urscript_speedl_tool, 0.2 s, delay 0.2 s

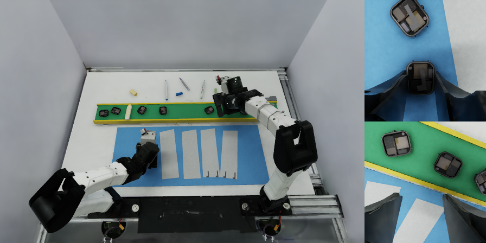R 191 851 569, -18 83 53, 95 -1 33, 54. L -152 941 378, 8 71 70, 99 0 -11, 36. Camera 962, -1 86 52, 100 1 0

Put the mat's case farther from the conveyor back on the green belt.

speedl(in_tool([0.002, 0.002, -0.002, -0.01, 0.02, 0.03]), a=5) # right
rq_move(99) # right
speedl(in_tool([0.127, 0.021, -0.080, 0.00, -0.01, 0.01]), a=5) # left
rq_move(171) # left
